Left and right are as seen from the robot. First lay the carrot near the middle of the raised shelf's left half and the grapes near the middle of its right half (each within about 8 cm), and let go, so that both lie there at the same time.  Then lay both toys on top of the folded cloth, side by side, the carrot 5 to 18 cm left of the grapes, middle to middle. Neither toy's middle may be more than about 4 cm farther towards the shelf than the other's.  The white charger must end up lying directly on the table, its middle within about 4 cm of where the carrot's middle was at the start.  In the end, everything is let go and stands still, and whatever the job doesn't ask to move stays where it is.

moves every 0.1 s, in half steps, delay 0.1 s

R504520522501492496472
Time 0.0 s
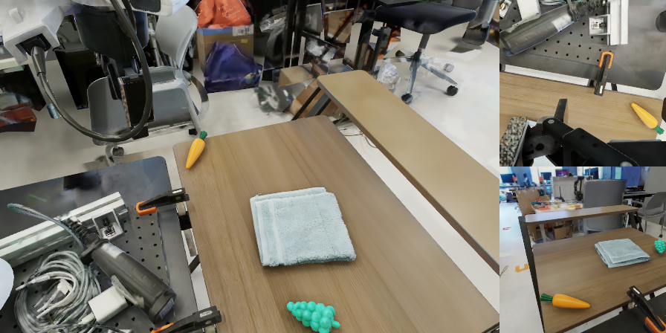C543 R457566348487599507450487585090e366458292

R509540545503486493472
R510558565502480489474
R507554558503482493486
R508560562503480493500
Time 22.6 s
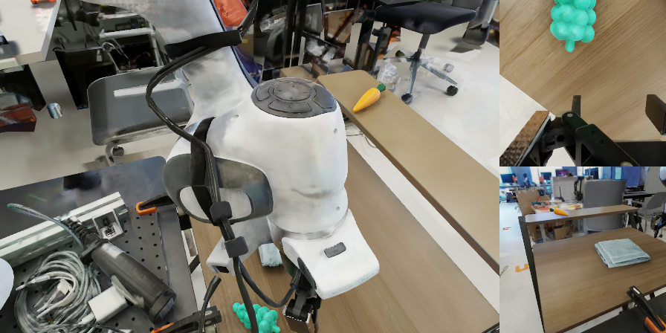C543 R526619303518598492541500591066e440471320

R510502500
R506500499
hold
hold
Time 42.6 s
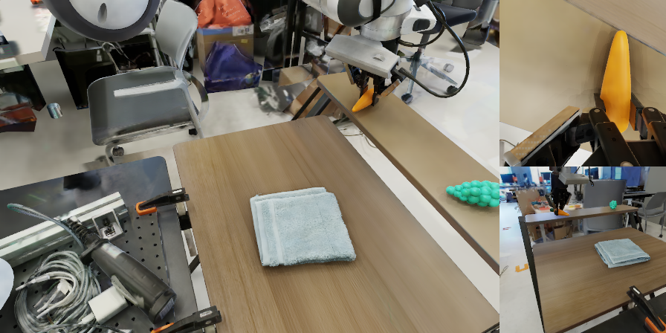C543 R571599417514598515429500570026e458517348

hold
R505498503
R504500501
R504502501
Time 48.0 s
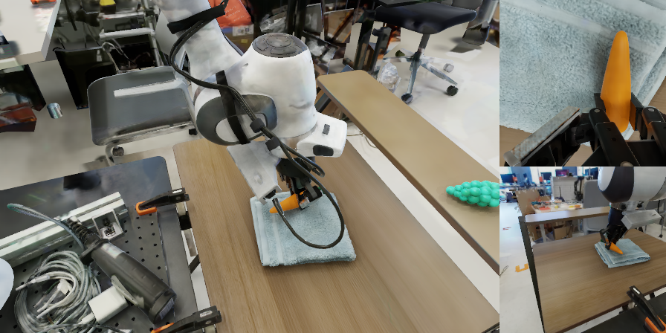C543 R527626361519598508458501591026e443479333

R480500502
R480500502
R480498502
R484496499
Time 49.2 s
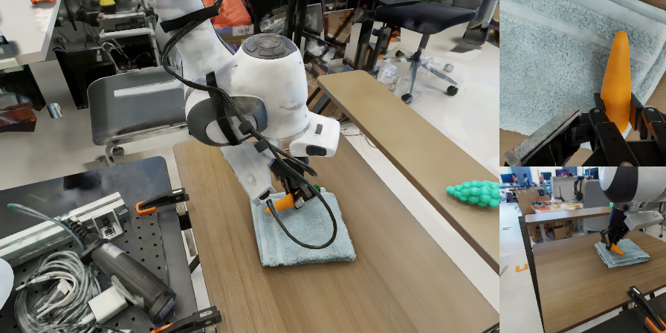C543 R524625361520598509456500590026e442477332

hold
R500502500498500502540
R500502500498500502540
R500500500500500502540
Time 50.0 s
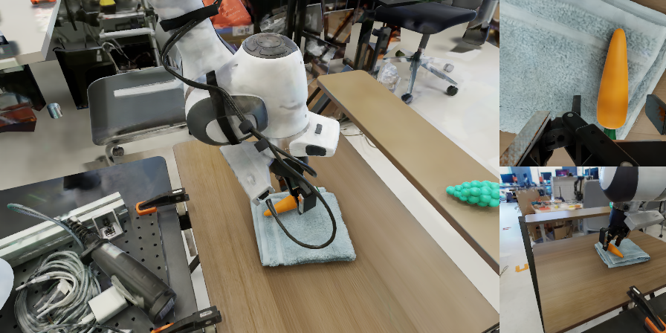C543 R524624362518598510456499590067e441476331

R581380475498520500500
R590394471498526500500
R592418470496530499500
R590444473496530499500
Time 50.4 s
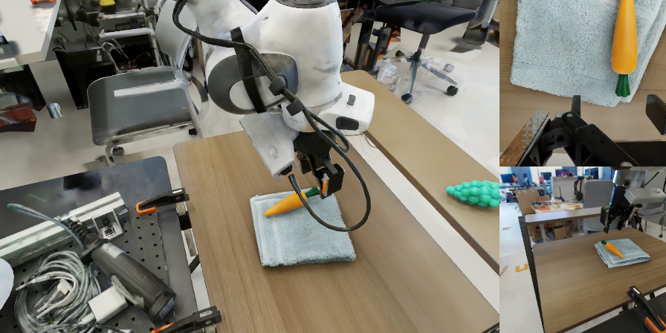C543 R534608358519598510464498593067e437472329

R570472481494524499500
R574482480494524499500
R583486478494526499500
R599486475494530499500
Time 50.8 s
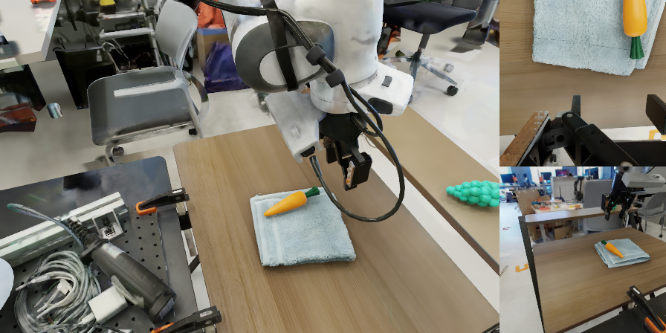C543 R543600355519598508476497597067e437471328

R585494478492524500500
R591494477492526500500
R595494476492528500500
R605488474491532498500
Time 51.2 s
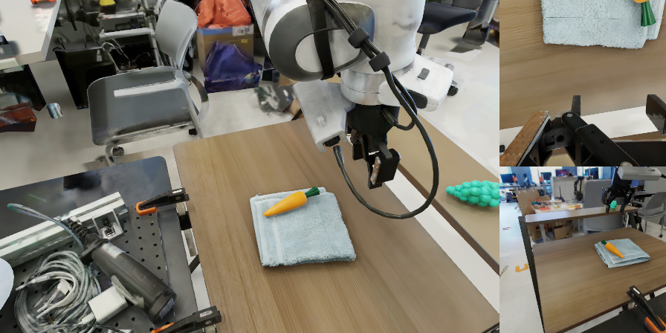C543 R554595352519598506489496599067e440475329

R589494477491526498500
R593494476491526498500
R597494474492528500500
R608488469492532500500
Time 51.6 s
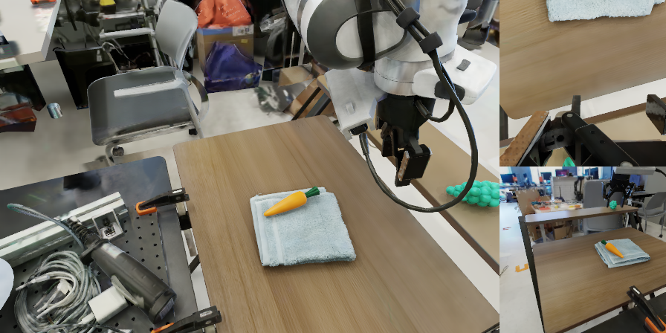C543 R563592349520598503500497600067e444478331

R593494474491526498500
R597494474491526498500
R597496475491526498500
R601494475492528500500
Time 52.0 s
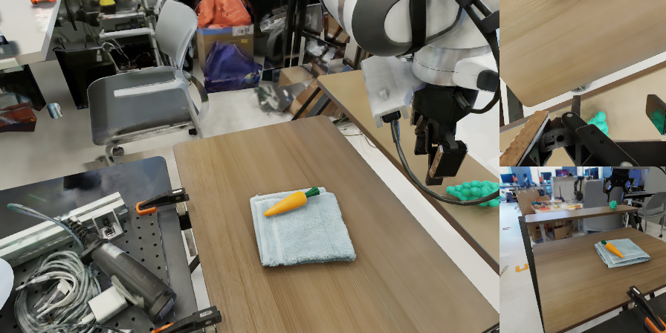C543 R573587346520598500513497599067e449484331

R594498478493524497500
R586508480493522497500
R577516485493518497500
R569520489494516499500
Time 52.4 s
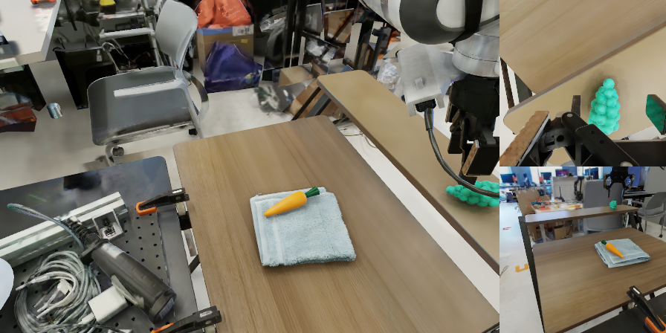C543 R583584342519598498523498597067e455491330

R564522492493514497500
R556522493493514497500
R550522495495512497500
R544520496496510499500
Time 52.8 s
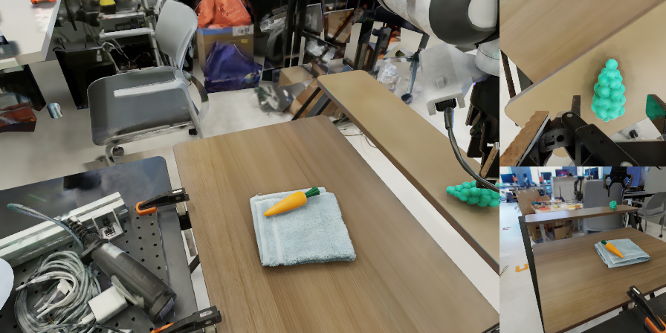C543 R589584340519598496529498596067e459498330

R540518496496510499500
R540518496495510497500
R536518497495510497500
R529520501495508497500
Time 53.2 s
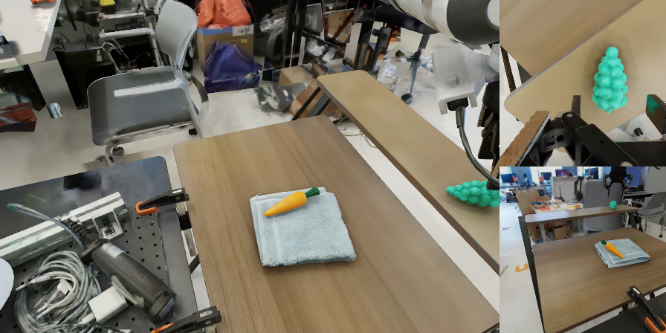C543 R593584339519598495532499595067e462503329

R523520502496506499500
R519520503496504499500
R516520501
R515520501
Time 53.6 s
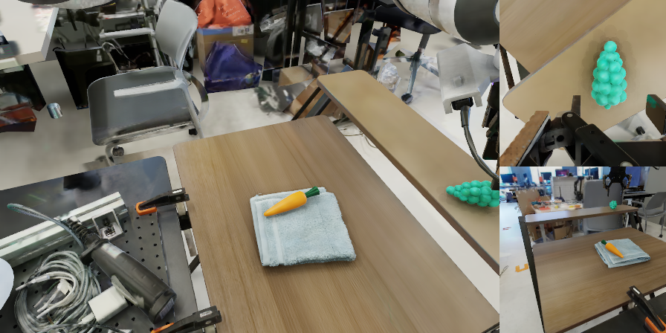C543 R594585339518598494533499595067e464506328

R512516500
R510510500
R506502501
R502496500
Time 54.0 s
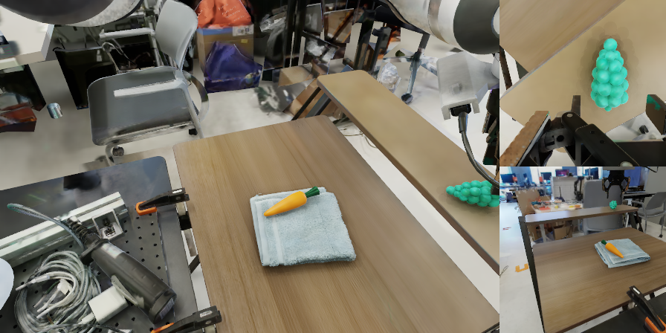C543 R596588340519598493534500594067e465510328

R500494500
R498494498
R496498499
R496500499
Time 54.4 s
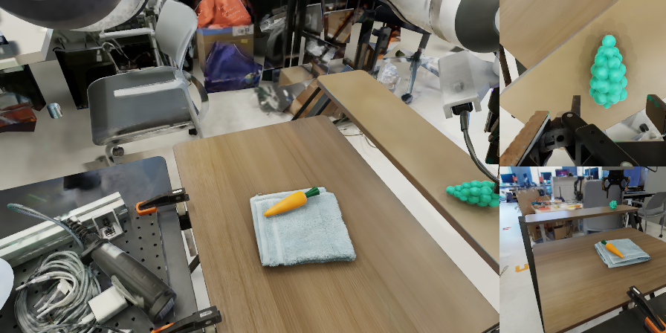C543 R597587340520598492534501594067e465511328

R496500499
R496500499
R496500501
R496500501
R496500501
R494520501502498500510
R493534503502496500510
R494544503502494500507
R497544507502490498500
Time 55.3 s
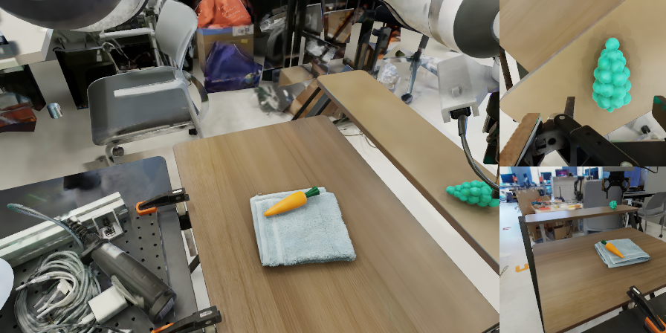C543 R596589339518598492535501594077e465511328

R500540510502490498500
R502534510501490496500
R504530509501490496500
R504526509499490496500
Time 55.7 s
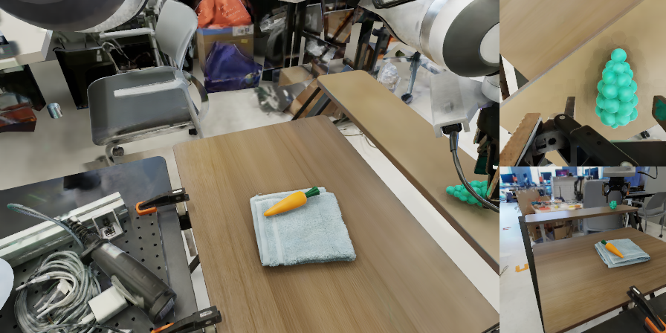C543 R595594339518598493533501594077e465511329

R504526509499490496500
R504526509501492496500
R506522509501492496500
R506516509501492496500
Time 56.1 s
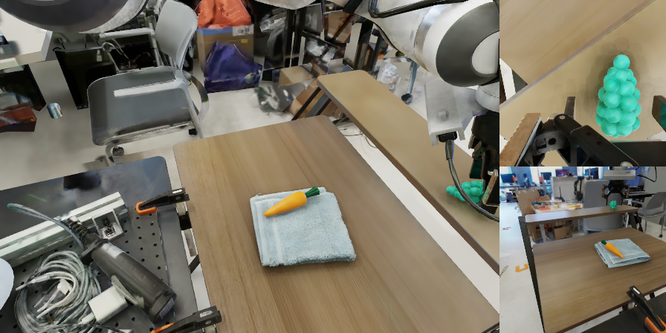C543 R595597339518598493531501595077e465511329

R508510509501494496500
R508508509501494496500
R508506509501494496500
R508506509501494496500
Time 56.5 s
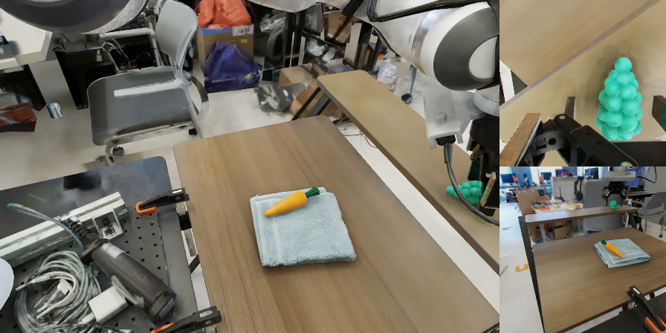C543 R595598339519598493531501595077e465511329

R505506507
R503506504
hold
hold
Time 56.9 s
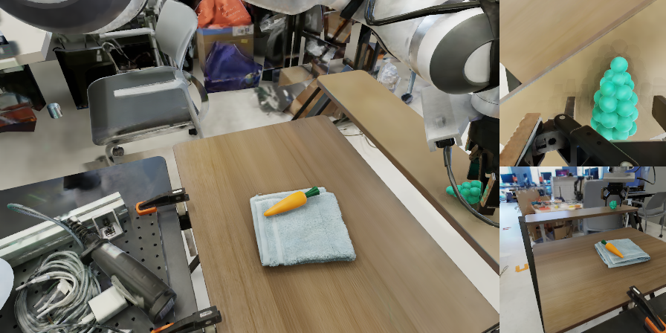C543 R595599340520598494529500596077e465511329

hold
hold
hold
R500498500500500502460
R500498500500500502460
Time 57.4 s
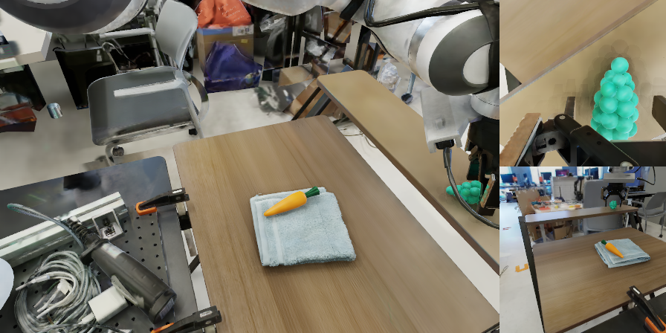C543 R595599340520598494528500596075e465511329

R500498500500500502460
R500498500500500502460
R500498500500500502460
R500498500500500502460
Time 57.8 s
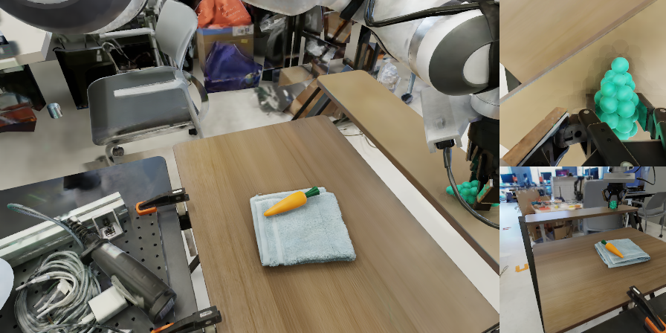C543 R595599340520598494528500596042e465511329

R500498500500500502460
R500498500500500500460
hold
hold
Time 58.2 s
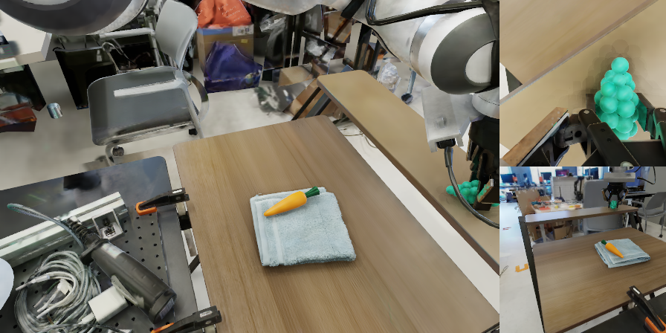C543 R595599340520598494528500596042e465510329

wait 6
R490468502
R478434500
R447428502500496500490
R416432498498492500490
R391448492496488503490
R373478487496484503490
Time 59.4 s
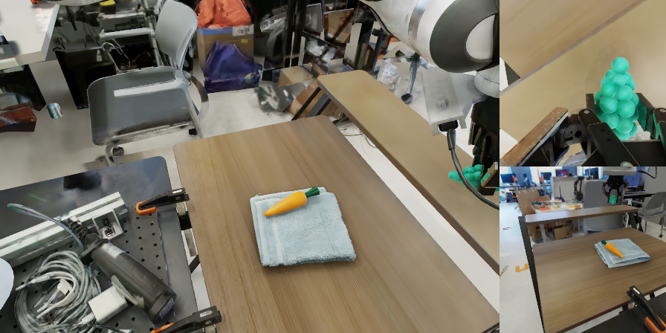C543 R593591342522598496526498597042e462504330

R362504483494482503490
R358520480494482503490
R382518480496486503490
R383520482496484503490
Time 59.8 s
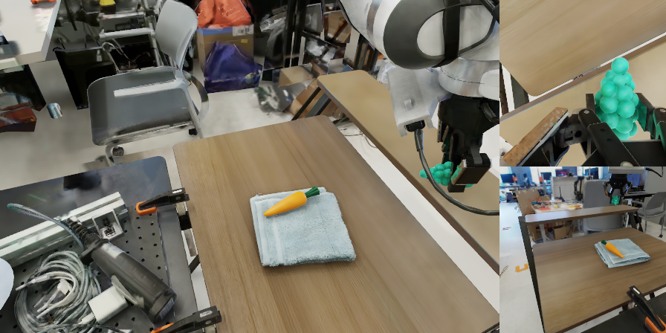C543 R580591343521598497518499598042e454490331

R385520483498482502490
R379524486498480500490
R398516491498484500490
R397518493498482500490
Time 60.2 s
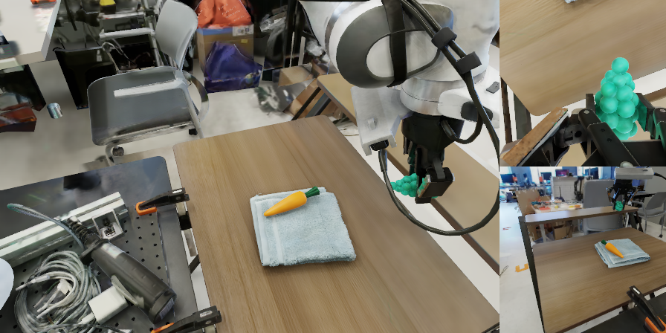C543 R568596341521598499510499599042e448483331

R393520494498480500490
R387526493498478498490
R405516492500484498490
R403522494500484498490
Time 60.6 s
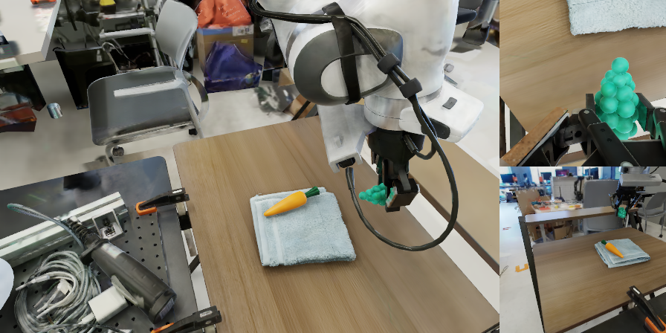C543 R557602341520598500502500600042e444478330

R403526494500482500490
R397534495500478500490
R415524494500484500490
R421532493500484498490
